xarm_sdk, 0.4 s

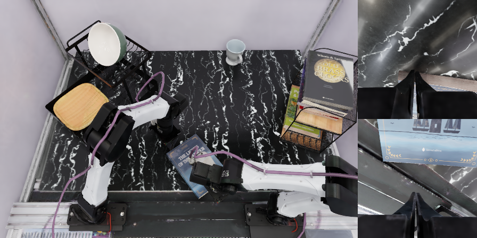R 60 -108 64, 22 12 -97, 62 -78 4, 0. L 255 62 19, -7 9 -99, 63 -77 -11, 0. Camera -172 10 975, 50 1 -86, 1 -100 -1
right.set_servo_cartesian([60.2, -107.7, 64.4, 177.5, -14.2, 39.2])
right.set_gripper_position(0)
left.set_servo_cartesian([254.6, 62.5, 19.3, -173.5, -0.3, 39.2])
left.set_gripper_position(0)

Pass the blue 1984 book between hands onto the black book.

right.set_servo_cartesian([60.4, -107.7, 64.4, 177.4, -14.2, 39.2])
left.set_servo_cartesian([227.7, 65.0, 19.1, -171.9, 0.5, 42.8])
